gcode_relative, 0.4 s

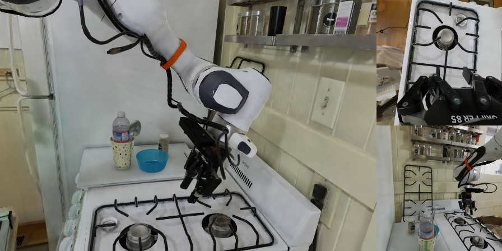R 520 -43 122, -42 13 -90, 13 99 8, 54. Camera 228 -526 504, 47 82 -33, 88 -47 7

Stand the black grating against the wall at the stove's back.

G91 G1 X5.4 Y-2.1 Z-15.0 A-1.0 B3.9 C-2.0 S53.6
